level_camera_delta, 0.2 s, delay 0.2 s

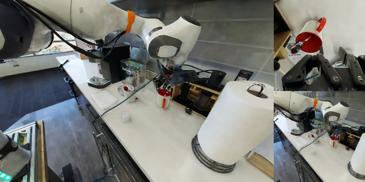R 143 308 507, -8 94 34, -91 7 -41, 42. Camera 487, 1 54 84, 100 -1 0

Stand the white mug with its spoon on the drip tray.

R518502511507496504500
